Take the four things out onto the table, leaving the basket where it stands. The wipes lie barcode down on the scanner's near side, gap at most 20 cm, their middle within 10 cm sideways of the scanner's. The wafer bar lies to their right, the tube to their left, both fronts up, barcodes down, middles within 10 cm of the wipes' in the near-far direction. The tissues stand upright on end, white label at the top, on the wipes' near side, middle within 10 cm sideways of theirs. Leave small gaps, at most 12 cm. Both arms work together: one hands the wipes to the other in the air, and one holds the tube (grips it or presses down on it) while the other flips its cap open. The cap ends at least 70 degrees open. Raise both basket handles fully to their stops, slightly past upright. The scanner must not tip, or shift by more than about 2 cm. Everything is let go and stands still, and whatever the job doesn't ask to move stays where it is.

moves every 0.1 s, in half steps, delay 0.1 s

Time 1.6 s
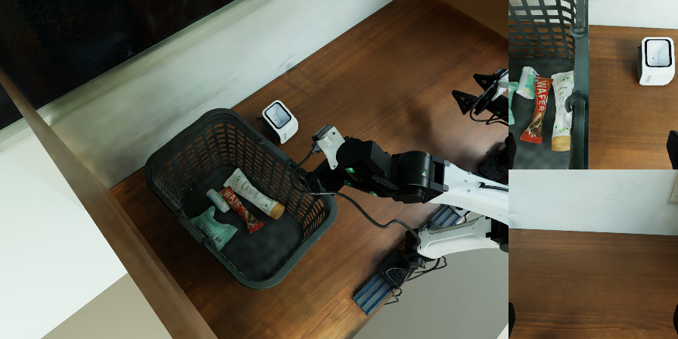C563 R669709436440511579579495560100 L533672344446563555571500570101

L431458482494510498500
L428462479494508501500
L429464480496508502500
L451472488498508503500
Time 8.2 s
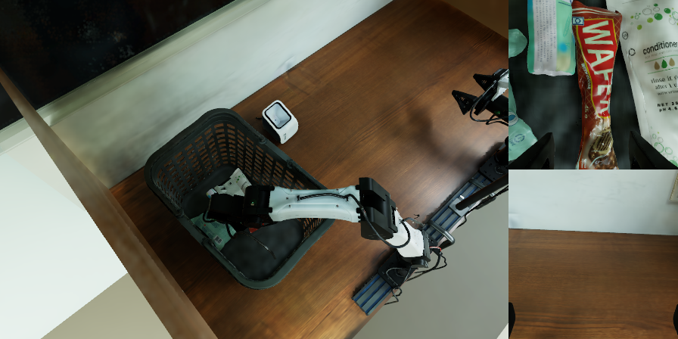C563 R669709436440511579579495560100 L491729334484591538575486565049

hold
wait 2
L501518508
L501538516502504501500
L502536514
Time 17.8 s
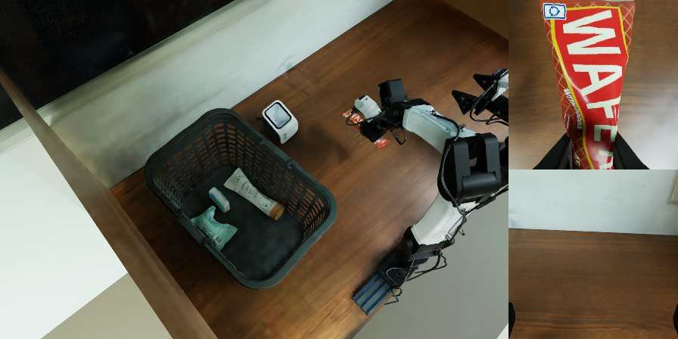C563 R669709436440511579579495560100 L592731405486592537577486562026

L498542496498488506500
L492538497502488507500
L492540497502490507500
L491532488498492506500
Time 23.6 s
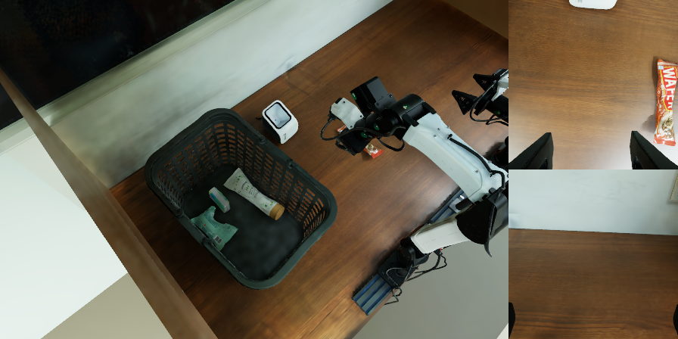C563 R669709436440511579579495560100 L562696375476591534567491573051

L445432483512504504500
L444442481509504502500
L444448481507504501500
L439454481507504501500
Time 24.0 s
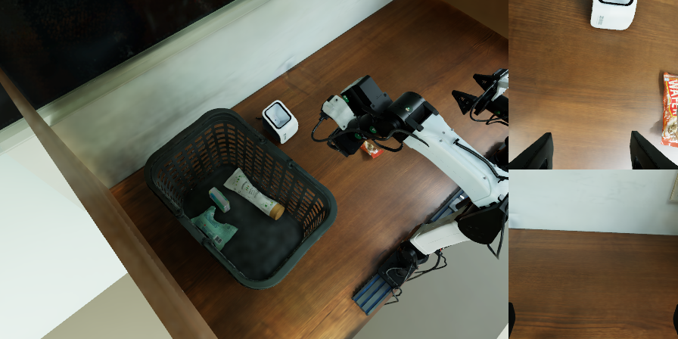C563 R669709436440511579579495560100 L553685368473589536566490574051

L439454481509504502500
L436458478508504503500
L436460478508504503500
L434466474509504502500
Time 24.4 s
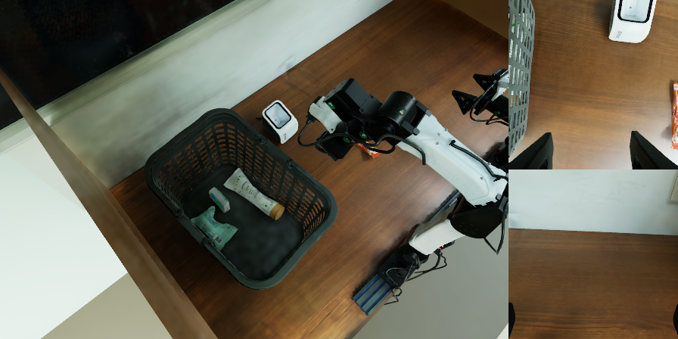C563 R669709436440511579579495560100 L543677362471588537565490576051

L432468473509504502500
L429476470509504502500
L428482472509506502500
L428494469508506499500
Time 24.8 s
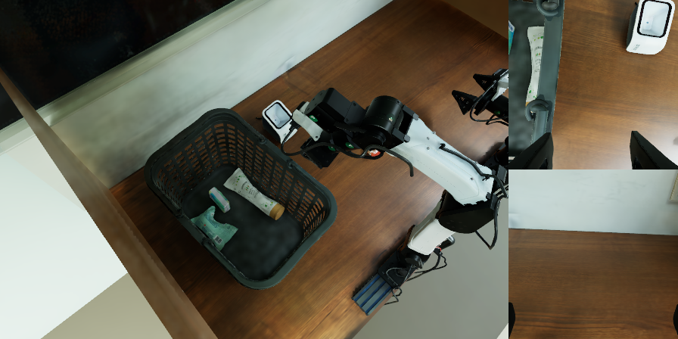C563 R669709436440511579579495560100 L534673355469587538563489577051

L426502471508506499500
L426510471508506499500
L426516471508506499500
L430526473508508496505
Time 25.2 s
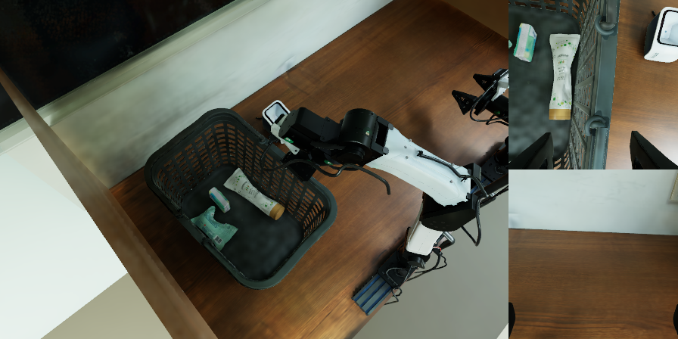C563 R669709436440511579579495560100 L521673346468587539562488578051

L431534474508508496500
L435546483508508493500
L439554488506508492500
L446564498505510491500
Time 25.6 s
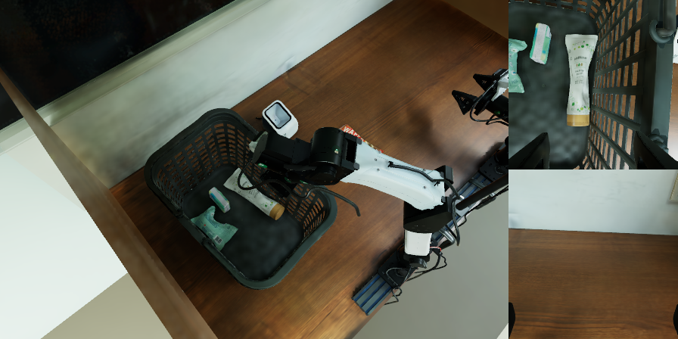C563 R669709436440511579579495560100 L512679340472588539562485577055

L451572505505510491500
L457576512503510490500
L466586514503510487500
L474598518501508483500
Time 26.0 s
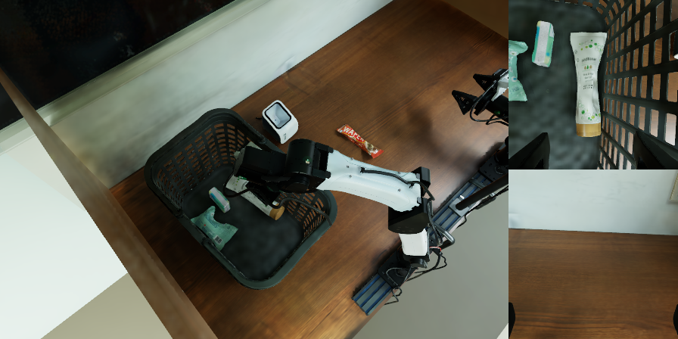C563 R669709436440511579579495560100 L505688339477589539564484575055

L478606521499508482500
L485606526499508482500
L486604527498508483500
L491604531498508483500
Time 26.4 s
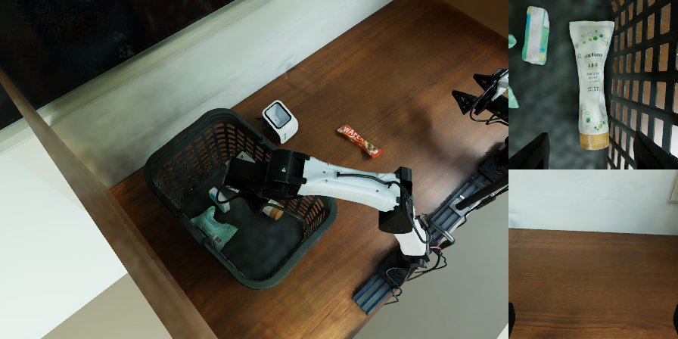C563 R669709436440511579579495560100 L502702341484591538565481573055

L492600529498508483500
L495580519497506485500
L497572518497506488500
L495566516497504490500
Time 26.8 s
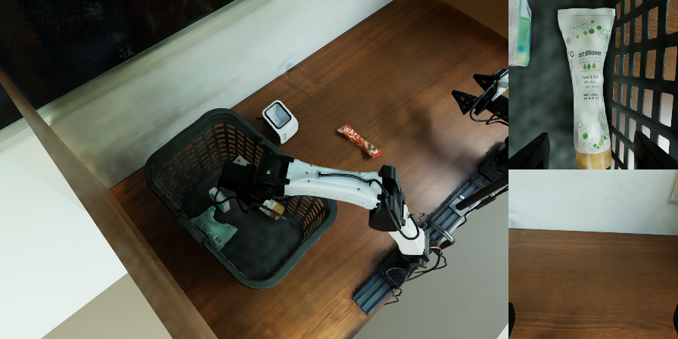C563 R669709436440511579579495560100 L502712344490592537566478572055

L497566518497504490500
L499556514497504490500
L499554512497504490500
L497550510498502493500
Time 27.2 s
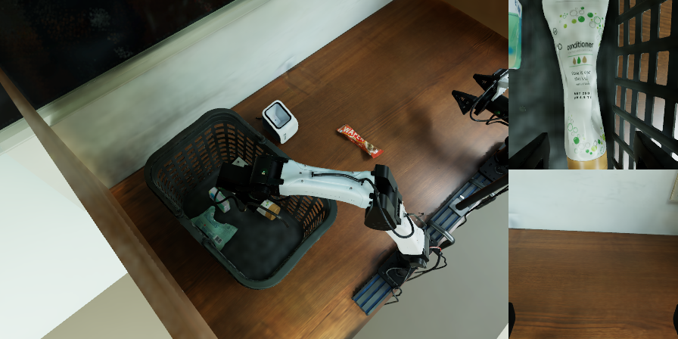C563 R669709436440511579579495560100 L501718345493593536567478571055

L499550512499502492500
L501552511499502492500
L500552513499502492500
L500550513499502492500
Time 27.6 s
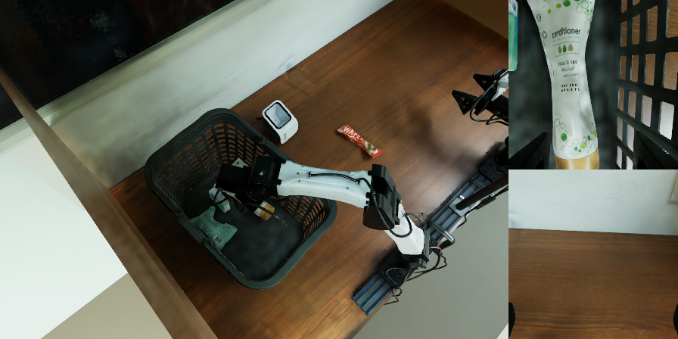C563 R669709436440511579579495560100 L501720346494593536567478570055

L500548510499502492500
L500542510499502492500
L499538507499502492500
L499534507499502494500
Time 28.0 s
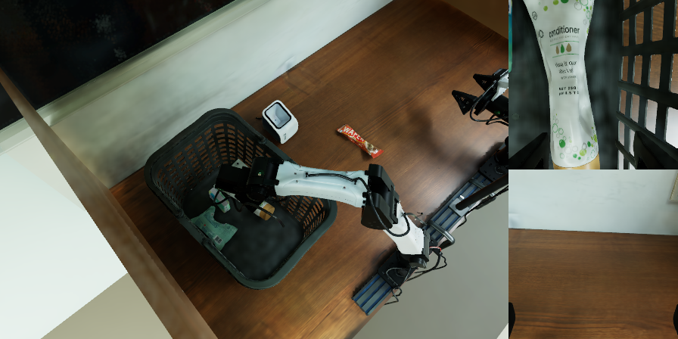C563 R669709436440511579579495560100 L501722346495593535567477570055

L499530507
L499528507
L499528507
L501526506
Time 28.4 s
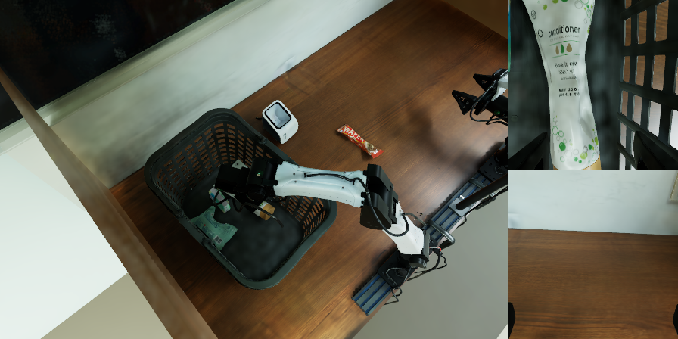C563 R669709436440511579579495560100 L501724347496594535568477570055

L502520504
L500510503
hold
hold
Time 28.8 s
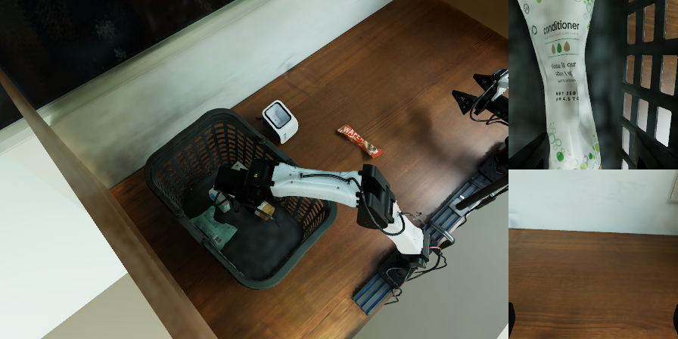C563 R669709436440511579579495560100 L501727347498594534567476570055

hold
L480510502498498506500
L460520502496498515500
L464540505496496512500
L479546501494496505500
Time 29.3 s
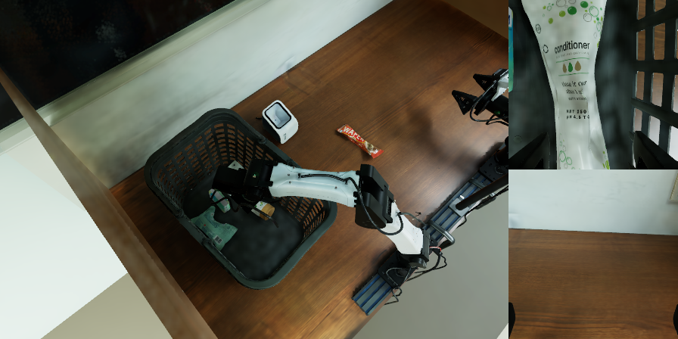C563 R669709436440511579579495560100 L497729348492593535569480570055

L494544498494496498500
L496538499495496496500
L494530501
L494526501
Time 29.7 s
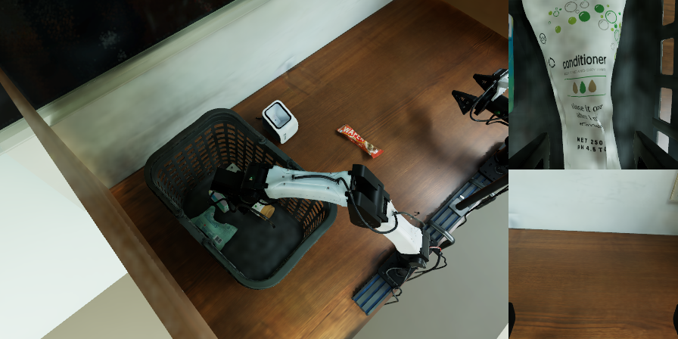C563 R669709436440511579579495560100 L495736349491594534570482570055

L497524500
L498518499
L498518499
L497518498
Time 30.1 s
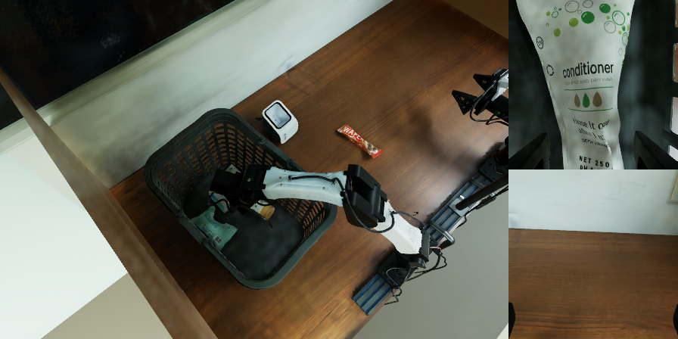C563 R669709436440511579579495560100 L494739350491594534570482569055

L498520499
L500518497
L500512497
L500506497
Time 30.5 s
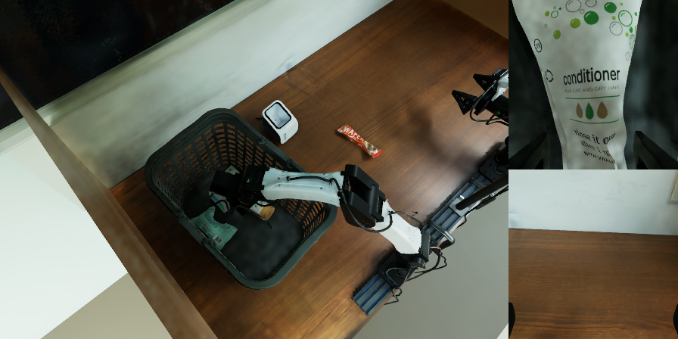C563 R669709436440511579579495560100 L493741350491594534570482569055

L500504497
L498502496
L498502496
L500502497
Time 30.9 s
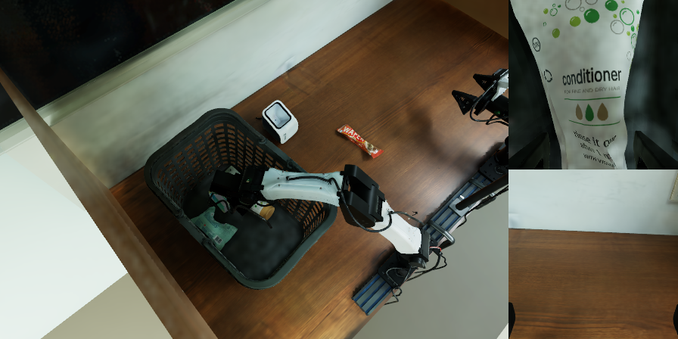C563 R669709436440511579579495560100 L494742350491594533569482570055

hold
hold
hold
hold
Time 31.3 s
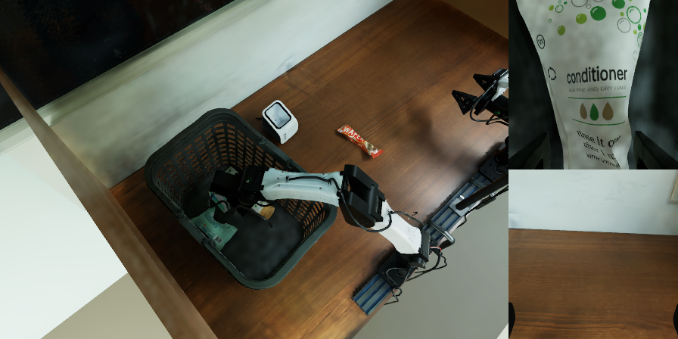C563 R669709436440511579579495560100 L493742350491594532568482571055

L500500500500500500492
L500500500500502500492
L500500500500502500484
L498500499500500500484
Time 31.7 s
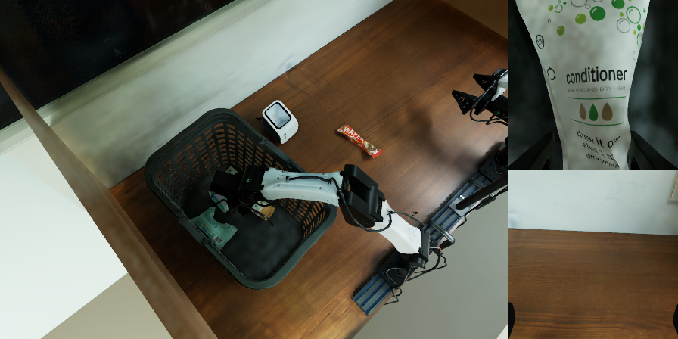C563 R669709436440511579579495560100 L494742350491594532568482571046

L500500497500500500484
L500498500502500501484
L500498500502500501484
L500498500502500501492
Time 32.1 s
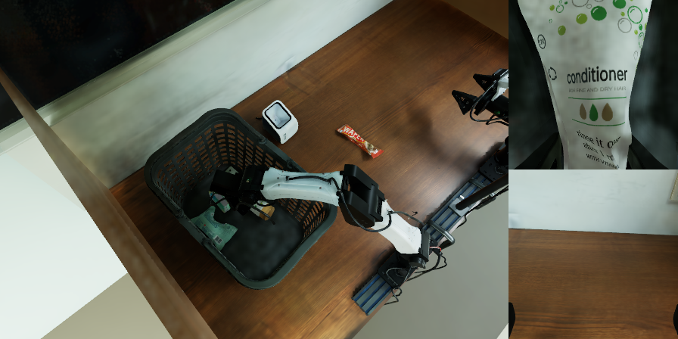C563 R669709436440511579579495560100 L493742350491594532568483571040

L500498500502500501492
L502498501500500500492
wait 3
L502482494
L504466488
L508438481
L508410476502502504490
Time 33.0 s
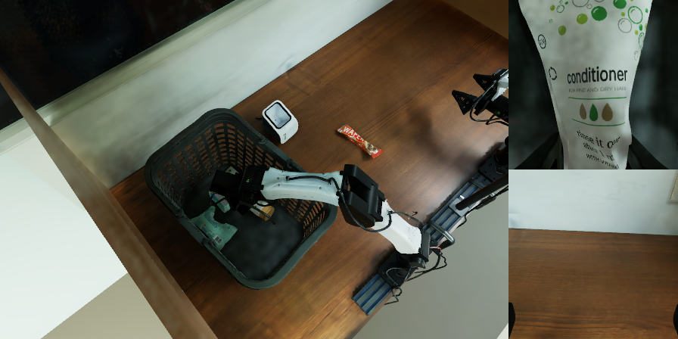C563 R669709436440511579579495560100 L493742350491594532568483571040

L500398474503502510490
L486370479504502521490
L481346482505504529490
L475356490505504532490
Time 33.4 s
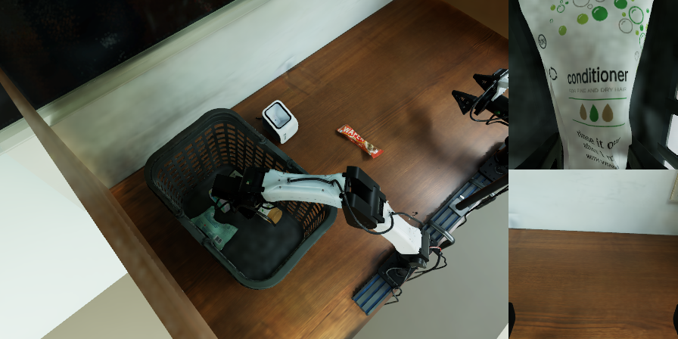C563 R669709436440511579579495560100 L500739345500596529566478572040

L476350489506504535490
L480378490505502529490
L488372486504502528490
L494360485502502530490
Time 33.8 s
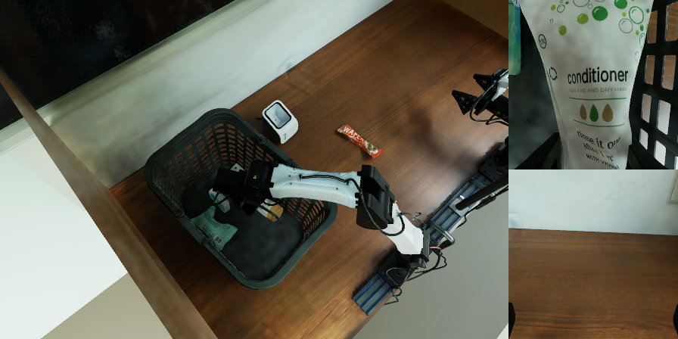C563 R669709436440511579579495560100 L499728344494595530568482571040

L498342483501504534490
L490358487503504535490
L486380489503502532490
L494382488502502530490
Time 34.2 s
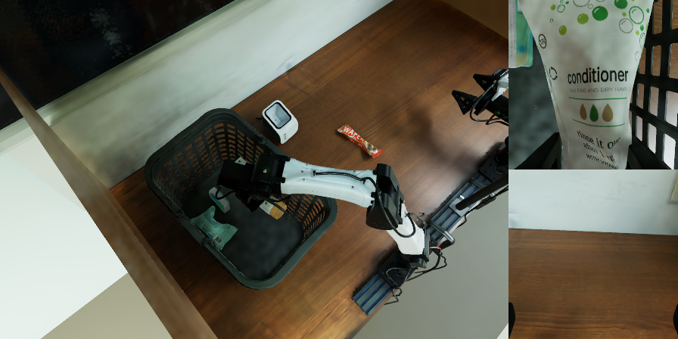C563 R669709436440511579579495560100 L501716343489595531570486569040

L502372484501502528490
L509348482501502534490
L499358484503502535490
L497378488503500532490
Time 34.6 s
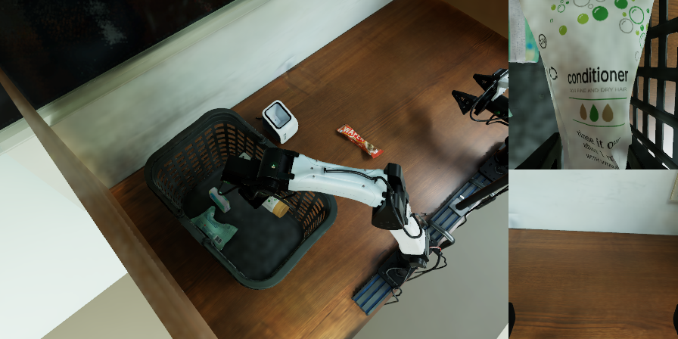C563 R669709436440511579579495560100 L502708342486594530572489569040

L504382488502500530490
L515376487501500528490
L523354487501502534490
L516360489503502535490
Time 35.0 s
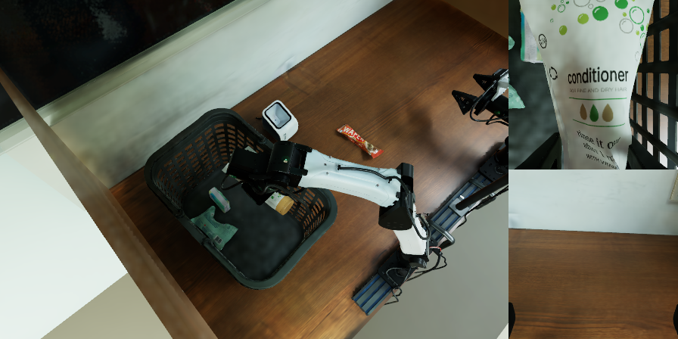C563 R669709436440511579579495560100 L504700341482594530572492569040

R489500494500496497495 L525358494505502536490
R480500490499490494495 L532362497503502535490
R474500485499488494500 L542360498501502534490
R480496490501490496500 L533376500503502532490
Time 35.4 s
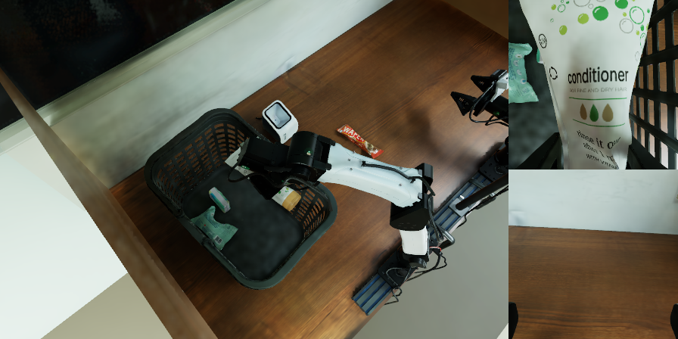C563 R667710435438513577577494563096 L507688340474592530573498569040

R471490482503486492492 L543378510504500531490
R458490475501480488492 L555384515504500528490
R462488478501482488495 L550398514503498525490
R457478477506480489491 L555402520504498524490
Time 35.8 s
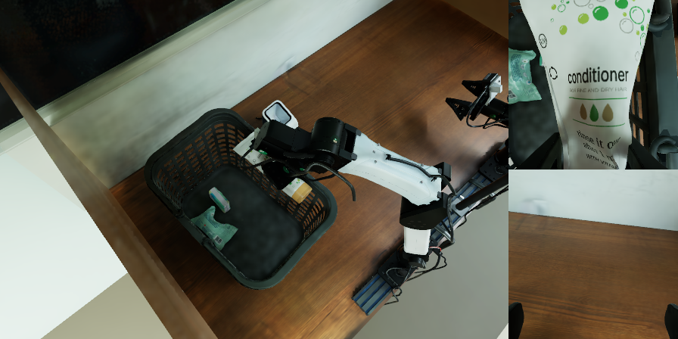C563 R661712431430518569569492572089 L513678343469590531574503567040

R448476470507476488491 L564410525504494521490
R435482460507472485487 L574430532503494515490
R432484457507470485491 L579446536506494512490
R433486458507472485487 L574474532504494505490
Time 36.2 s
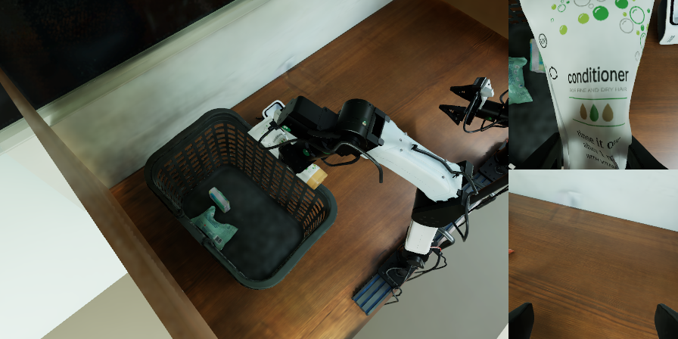C563 R653712425422523558557488581076 L521672348466589531575506566040

R435484460508474486491 L562494531503492502490
R433484456509474489488 L552514528501494498490
R433486456509474489492 L546522523501494498490
R433488456509474489488 L541526519503494500490
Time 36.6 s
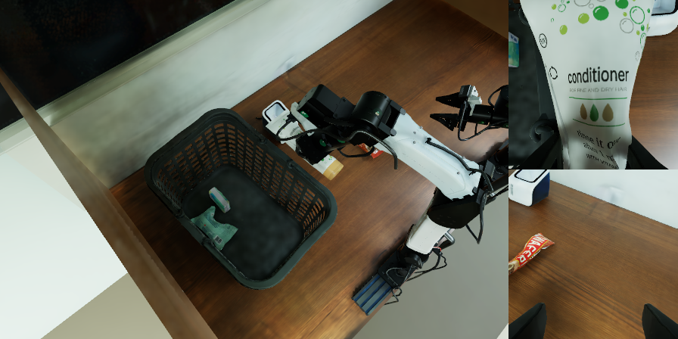C563 R641713415414530541538483591058 L532678357471591531576502565040

R433488456509474489491 L538526519504496501490
R430488453509474492488 L535528517504496501490
R428488452508474493492 L533530516504498501490
R428490449508472493488 L529532515504498501490
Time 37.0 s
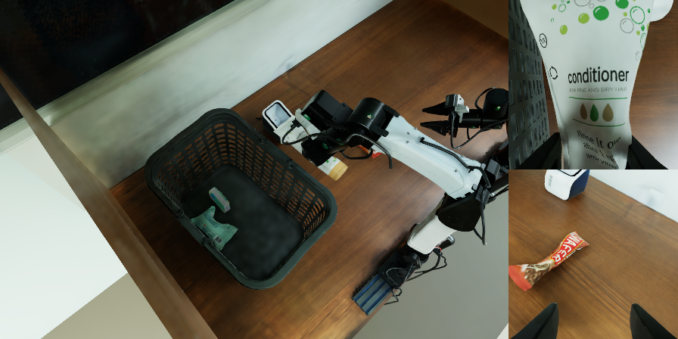C563 R630715406411537528521479595043 L538690361477592530576498564040

R426490448508472493491 L529532515504500501490
R426490445506472495489 L526532515506500499490
R424490441506470495492 L525534517506500499490
R425494440506470495489 L524534518508502499490
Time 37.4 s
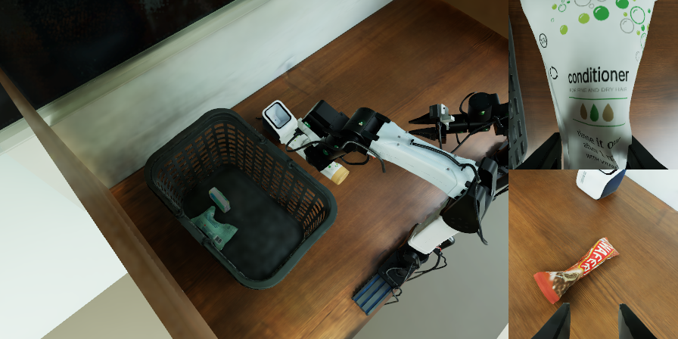C563 R620718399412544517506475597028 L542703364482594529577496564040

R424494438507468498492 L524534521508502499490
R425494437507468498489 L524534521510502497490
R426498435505468496492 L523534523510502497490
R426498435505470496492 L521538522510504497490
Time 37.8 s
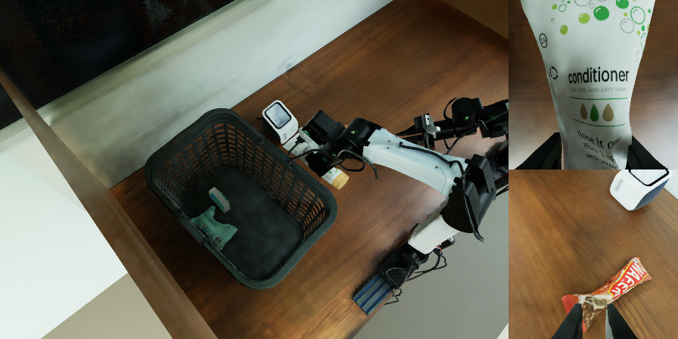C563 R610720391412547507493473596015 L545714365485595529578493563040

R426502435505470496495 L520542523508504496490
R428504434505470496492 L518548522509504495490
R430508433505468496500 L517554523508504493490
R432510432504468495500 L517562521506504489490
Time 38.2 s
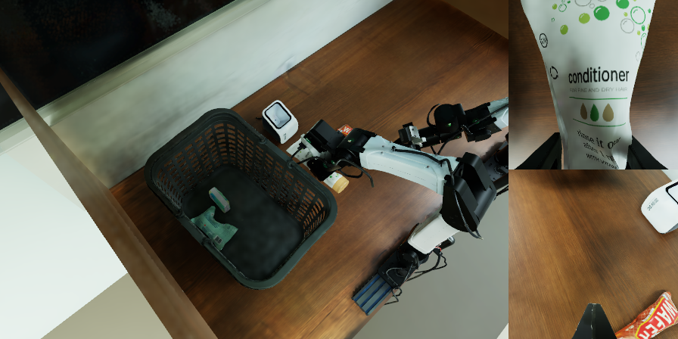C563 R598722381414551494477471593000 L549726368488594532579490561040

R432512432504468495500 L518564519506504489490
R430512430505468496500 L512562517506502492490
R434512431504468498500 L508556516506502495490
R455508447503476500500 L505532514
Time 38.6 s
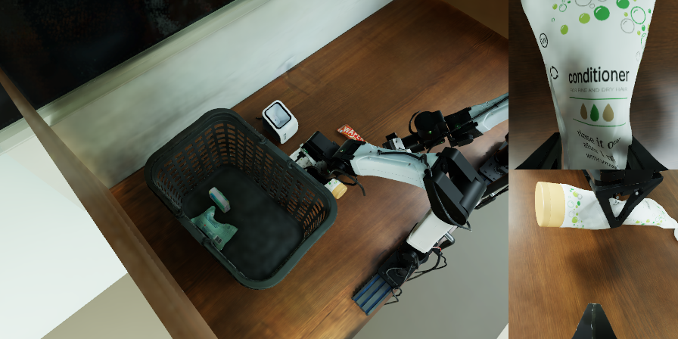C563 R587725372418554483463471588000 L551740369493594533579486559040

R461508452503478500500 L503520512
R463506456501480498500 L498510516
R460508457501480498500 L497508518
R468506463501484498500 L499506514
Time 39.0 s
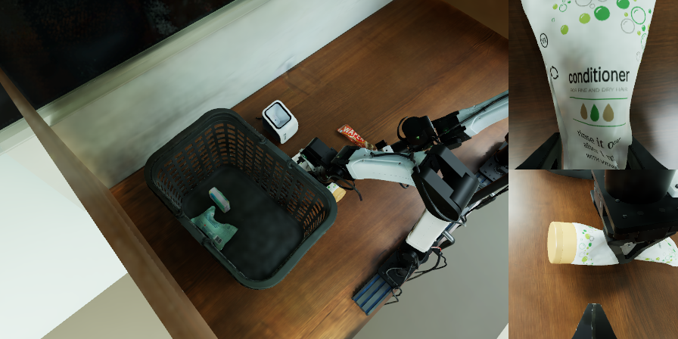C563 R581726366420555476455470584000 L552746369494594533579485559040

R474506465501486498500 L499500514
R476504469500486500500 L496496515
R478504470502486501500 L496494515
R481506472500488500500 L496496515
